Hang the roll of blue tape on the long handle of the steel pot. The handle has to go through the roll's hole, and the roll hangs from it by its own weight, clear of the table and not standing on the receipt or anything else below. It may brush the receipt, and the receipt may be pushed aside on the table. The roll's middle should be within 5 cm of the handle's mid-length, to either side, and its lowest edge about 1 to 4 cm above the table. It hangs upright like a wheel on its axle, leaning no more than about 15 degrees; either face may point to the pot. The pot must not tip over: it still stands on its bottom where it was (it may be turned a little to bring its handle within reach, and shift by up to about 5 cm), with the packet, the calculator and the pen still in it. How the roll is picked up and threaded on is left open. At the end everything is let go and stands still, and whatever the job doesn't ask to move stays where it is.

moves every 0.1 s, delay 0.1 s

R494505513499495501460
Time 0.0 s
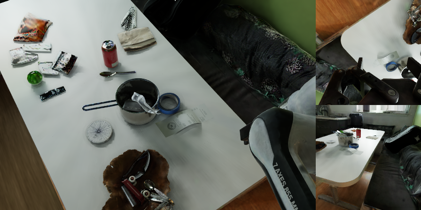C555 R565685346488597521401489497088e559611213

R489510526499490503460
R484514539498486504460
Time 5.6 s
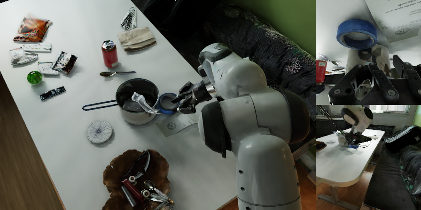C555 R513760429426567501499500400040e548641335

hold
hold
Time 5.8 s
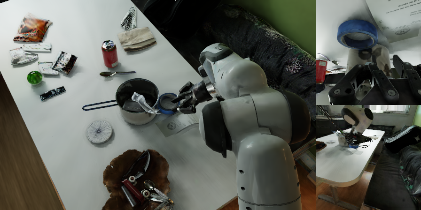C555 R513760429426567501499500400040e548642335

hold
hold
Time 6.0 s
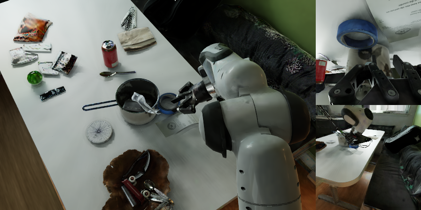C555 R512761429426567501499500400040e548642336

hold
R498512505
R496521509
R494528511
R495530512
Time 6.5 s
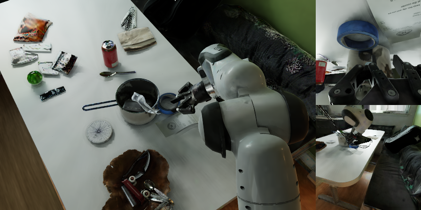C555 R511764429425567500500500400040e548645337

R497522511
R497518510
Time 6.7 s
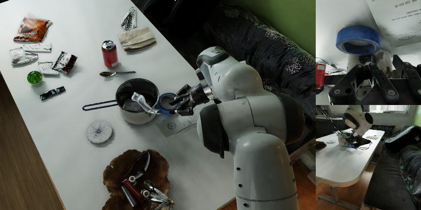C555 R510768430425566500500500400040e548648338

R496514508
R496512507
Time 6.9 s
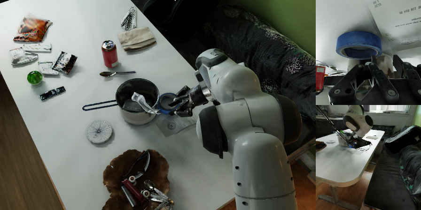C555 R510770431425566500500500400040e547650339

R496511506
R496511505
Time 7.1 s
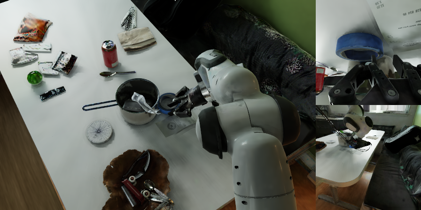C555 R509771431425566500500500400040e547651339

R496511505
R496512504
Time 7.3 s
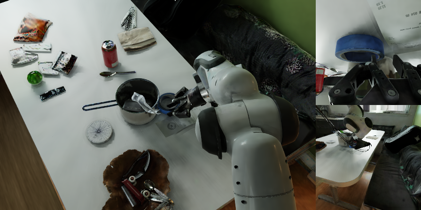C555 R508772431425566500500500400040e547652339

R497511504
R499508504
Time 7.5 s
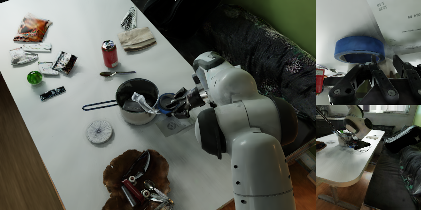C555 R507773431425566500500499400040e547653340

R500505504
R501503504
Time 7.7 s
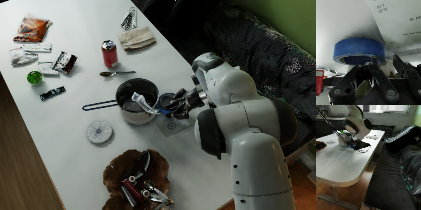C555 R507774431425566500500499400040e547654340

R501503504
R501502503
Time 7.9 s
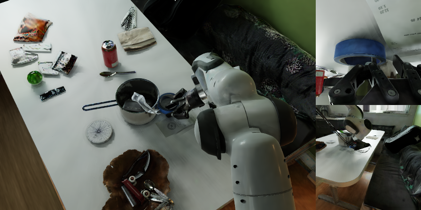C555 R507774432425566500500500400040e547654340

R500502502
hold
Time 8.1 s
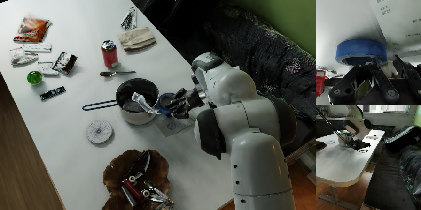C555 R507775432426567501499500400040e547654340

hold
hold
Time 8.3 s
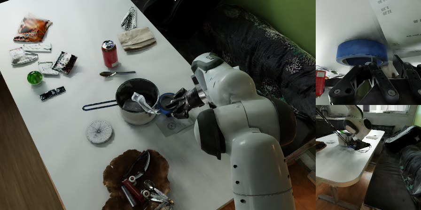C555 R507775432426567501499501400040e547654340

hold
hold
R500500499499500500460
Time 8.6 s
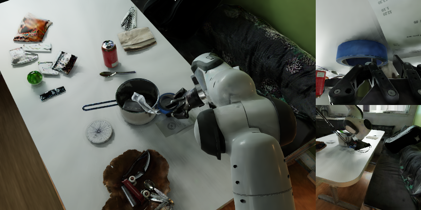C555 R507775432426567501499501400040e547654340

R500500499499500500460
R500500499499500500463
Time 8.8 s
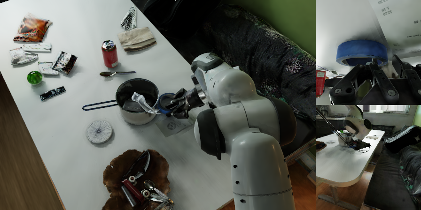C555 R507775432426567501499501400027e547654340

R500500499499500500473
R500500499499500500482
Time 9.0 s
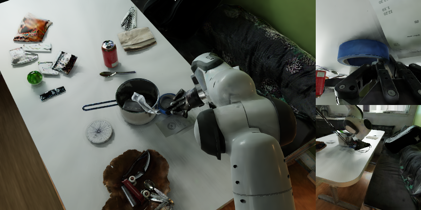C555 R507775432426567501499501400014e547654340

R500501498499500500486
R500500498499500500486
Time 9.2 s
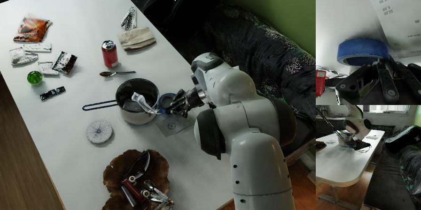C555 R507775432426567501499501400014e547654340

R500500499499500500486
R500500498
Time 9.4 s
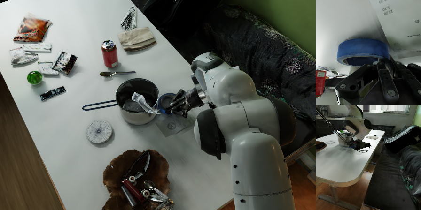C555 R507775432426567501499500400014e547654340

R500500499
R500500499
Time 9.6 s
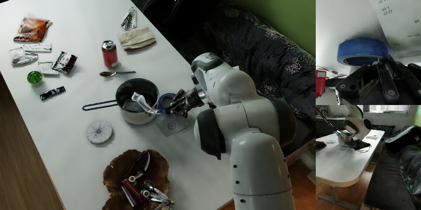C555 R507775432426567501499500400014e547654340

R500500499
R511481503
R522461508
R526440509500501493490
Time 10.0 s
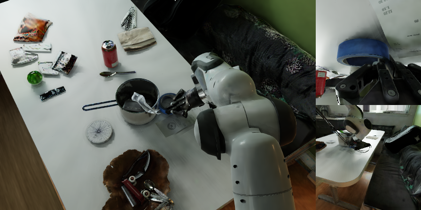C555 R508773433426567501498500400014e547653340

R527422508501503487490
R514412503502503483490
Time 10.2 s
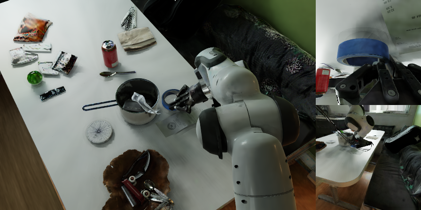C555 R513765437429570502497500400014e548649338

R500410495502504482490
R483417487503503480490
